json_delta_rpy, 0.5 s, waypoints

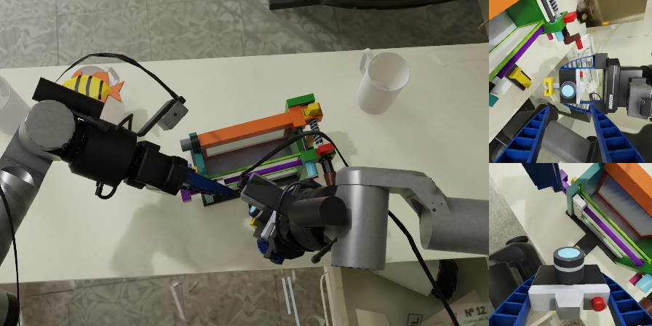R 319 -17 157, 16 34 -93, 89 -46 -1, 78. L 352 78 220, -20 -88 -44, -20 -41 89, 56. Camera 138 31 1125, 28 1 -96, 2 -100 0

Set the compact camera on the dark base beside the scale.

{"right": {"position": {"x": -29.0, "y": -5.9, "z": -53.7}, "rotation": {"roll": -12.3, "pitch": 9.1, "yaw": -30.2}, "grip": 0.61}, "left": {"position": {"x": -7.3, "y": 96.6, "z": 24.3}, "rotation": {"roll": -1.1, "pitch": -8.7, "yaw": 17.7}}}
